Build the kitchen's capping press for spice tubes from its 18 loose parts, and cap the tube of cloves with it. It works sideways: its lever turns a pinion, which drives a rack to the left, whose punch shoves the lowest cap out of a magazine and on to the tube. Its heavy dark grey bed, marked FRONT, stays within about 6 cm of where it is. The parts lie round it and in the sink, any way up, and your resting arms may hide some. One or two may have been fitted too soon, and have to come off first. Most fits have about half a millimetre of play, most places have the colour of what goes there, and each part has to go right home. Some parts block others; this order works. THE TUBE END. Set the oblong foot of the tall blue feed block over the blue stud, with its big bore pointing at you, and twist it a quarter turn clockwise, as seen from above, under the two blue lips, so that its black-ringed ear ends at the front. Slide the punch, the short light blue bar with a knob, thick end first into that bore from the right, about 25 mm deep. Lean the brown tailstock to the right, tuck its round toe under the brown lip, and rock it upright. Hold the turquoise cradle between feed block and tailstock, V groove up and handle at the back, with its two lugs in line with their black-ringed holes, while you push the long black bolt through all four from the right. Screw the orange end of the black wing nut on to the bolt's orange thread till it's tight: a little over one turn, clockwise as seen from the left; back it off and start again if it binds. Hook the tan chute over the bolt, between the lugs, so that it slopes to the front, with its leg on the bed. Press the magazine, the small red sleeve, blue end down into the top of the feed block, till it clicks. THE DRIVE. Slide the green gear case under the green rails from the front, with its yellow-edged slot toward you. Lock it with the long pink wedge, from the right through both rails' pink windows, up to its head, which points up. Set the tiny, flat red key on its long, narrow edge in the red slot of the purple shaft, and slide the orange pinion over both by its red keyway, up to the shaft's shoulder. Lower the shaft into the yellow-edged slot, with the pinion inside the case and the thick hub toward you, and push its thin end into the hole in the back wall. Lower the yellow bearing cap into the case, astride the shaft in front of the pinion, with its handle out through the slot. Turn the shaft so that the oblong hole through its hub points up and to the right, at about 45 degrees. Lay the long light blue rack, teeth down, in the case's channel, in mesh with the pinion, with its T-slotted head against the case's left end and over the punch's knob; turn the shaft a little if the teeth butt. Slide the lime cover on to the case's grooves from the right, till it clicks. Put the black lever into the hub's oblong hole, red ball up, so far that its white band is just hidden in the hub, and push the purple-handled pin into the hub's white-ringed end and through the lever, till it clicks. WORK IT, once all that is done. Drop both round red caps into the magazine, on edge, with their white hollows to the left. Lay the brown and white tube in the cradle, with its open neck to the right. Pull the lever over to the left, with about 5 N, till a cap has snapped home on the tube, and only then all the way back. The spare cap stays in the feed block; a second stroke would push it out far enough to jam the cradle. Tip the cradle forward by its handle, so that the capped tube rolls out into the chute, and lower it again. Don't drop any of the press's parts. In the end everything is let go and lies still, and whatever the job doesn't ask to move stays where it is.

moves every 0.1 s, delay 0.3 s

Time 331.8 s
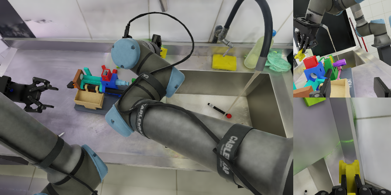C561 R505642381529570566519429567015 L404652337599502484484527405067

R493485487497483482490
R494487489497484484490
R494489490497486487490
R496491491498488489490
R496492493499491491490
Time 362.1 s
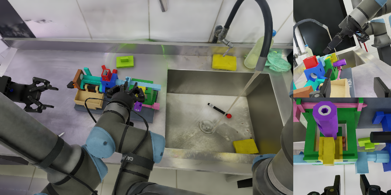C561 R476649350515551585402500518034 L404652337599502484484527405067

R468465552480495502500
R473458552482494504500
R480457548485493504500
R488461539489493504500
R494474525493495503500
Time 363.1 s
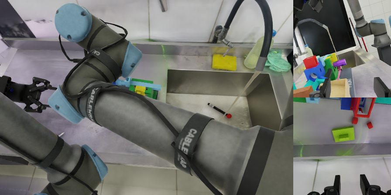C561 R460625381502580560400499506034 L404652337599502484484527405067

R498511506497499499500
R495536523491497498500
R495571544482494497500
R499600559476492497500
R507611562475492499500
R513602553478493501500
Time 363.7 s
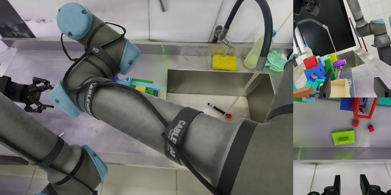C561 R458636388502585553400501502034 L404652337599502484484527405067

R513571535485495501500
R507534516492497501500
R502509504
hold
hold
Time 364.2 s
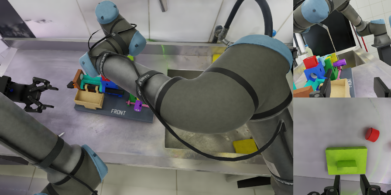C561 R461674408498597525400500492034 L404652337599502484484527405067

hold
R501502500500500499526
R501503500500500499526
R501504500500500500524
R499503500500500500510
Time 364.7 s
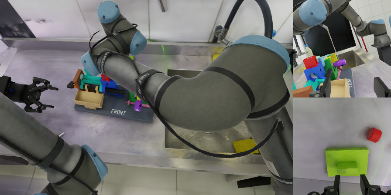C561 R461674408498597525400500492036 L404652337599502484484527405067

R500503500
R500502500
R500502500
R500503500
R500504500
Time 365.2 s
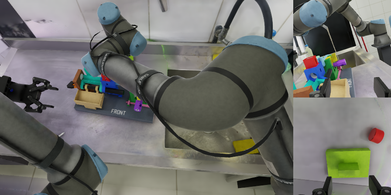C561 R462675408498597525400500492060 L404652337599502484484527405067

R500503499
R500503499
R500503499
R499502500
hold
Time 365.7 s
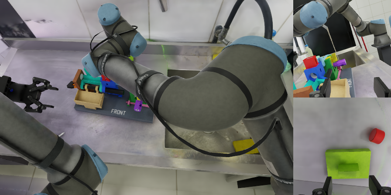C561 R462677408498597525400500492060 L404652337599502484484527405067

hold
hold
hold
R500506501
R501511501
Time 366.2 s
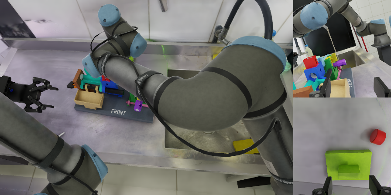C561 R462677408498597525400500492060 L404652337599502484484527405067

R501510501
R502511501
R501511503
R501513504
R501512503
R501508502
R500507502
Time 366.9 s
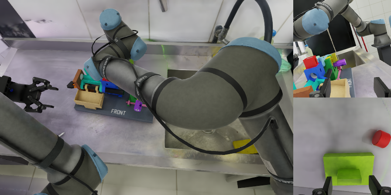C561 R462682409498597525400500492060 L404652337599502484484527405067

R501508502
R501507502
R501504502
R500503501
R500503502
